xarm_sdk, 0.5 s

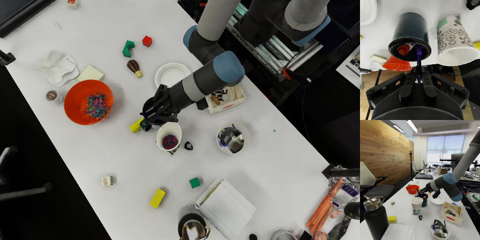R 578 78 138, 74 -27 -61, 35 94 0, 11. Camera 646 306 806, -18 -22 -96, -79 61 0
arm.set_servo_cartesian([578.2, 77.7, 137.7, 179.7, 52.4, 159.5])
arm.set_gripper_position(109)

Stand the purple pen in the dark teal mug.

arm.set_servo_cartesian([575.5, 78.6, 128.3, 179.7, 52.4, 159.5])
arm.set_gripper_position(229)
